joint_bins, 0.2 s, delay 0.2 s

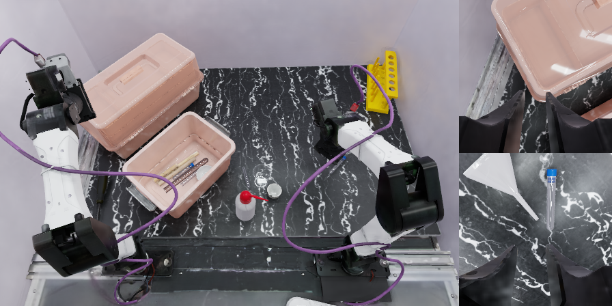R joints 14 90 61 -46 25 56, 312 -275 84, 34 -36 -87, -71 -71 2, 32. L joints 20 74 83 -45 1 -1, 336 426 297, 76 27 -59, 34 -94 1, 26. Camera -176 11 941, 50 3 -86, 1 -100 -3

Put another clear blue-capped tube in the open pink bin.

124 128 122 136 128 124 94 128 128 128 128 128 128 72
